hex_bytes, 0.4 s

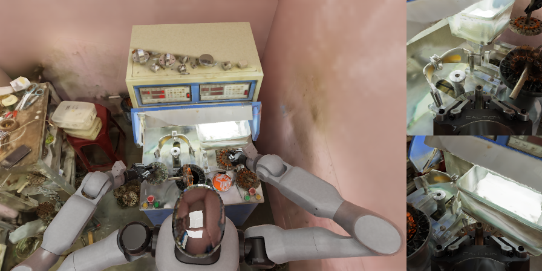R 134 1003 510, -41 71 57, 76 -8 64, 13. L -204 1061 455, 61 61 50, 63 0 -78, 13. Camera 1263, 2 86 52, 100 -2 0

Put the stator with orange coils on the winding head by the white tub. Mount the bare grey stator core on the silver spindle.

72C8028D97B17C380DFFF9127998688327F67D0FFF
